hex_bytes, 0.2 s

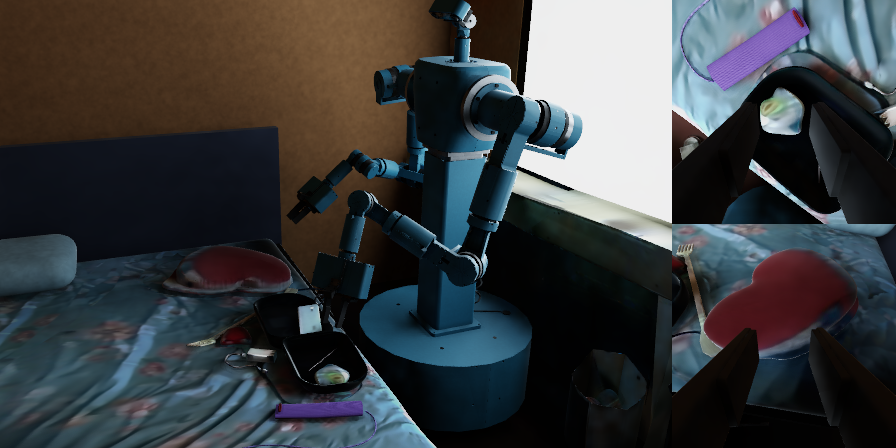R -144 745 2108, -71 62 -33, -48 -8 87, 33. L -10 768 1421, -23 91 -34, -84 -1 54, 33. Camera 951, 0 34 94, 100 0 0

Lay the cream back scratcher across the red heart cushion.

8925ED9AB8C05C96B195280080080080080080085A
